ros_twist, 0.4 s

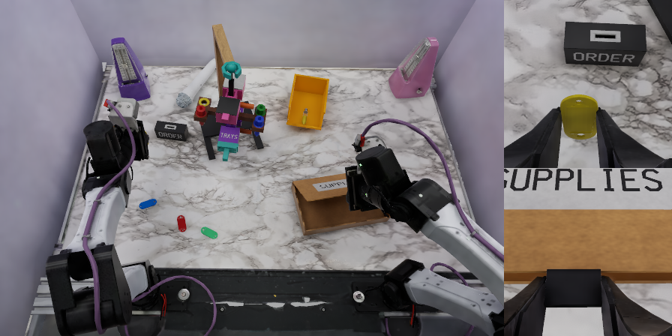R 208 -201 146, 62 11 -78, 19 -98 1, 30. L 363 333 162, 93 -10 -36, -10 -99 3, 20. Camera -175 60 936, 50 -1 -87, 0 -100 1

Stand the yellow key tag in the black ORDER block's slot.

right_twist: {linear: {x: -0.015, y: 0.001, z: -0.030}, angular: {x: -0.01, y: 0.00, z: 0.00}}
right_gripper: {position: 0.026}
left_twist: {linear: {x: 0.009, y: -0.015, z: -0.001}, angular: {x: -0.01, y: -0.11, z: -0.01}}
left_gripper: {position: 0.009}
